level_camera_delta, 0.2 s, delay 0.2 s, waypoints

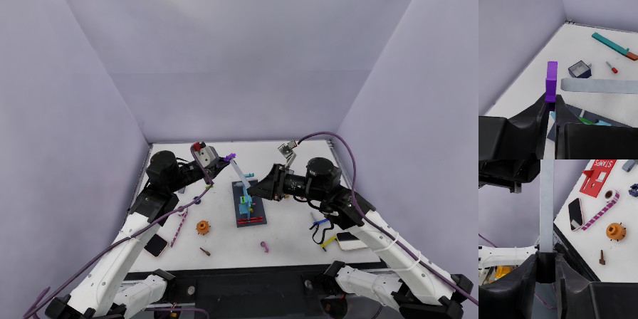R 41 493 274, -91 21 36, 38 78 50, 20. L -43 475 365, 84 4 54, 51 26 -82, 8. Camera 878, 0 79 62, 100 0 0

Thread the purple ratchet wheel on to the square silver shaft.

R500501500500501500487 L502500497500500500492
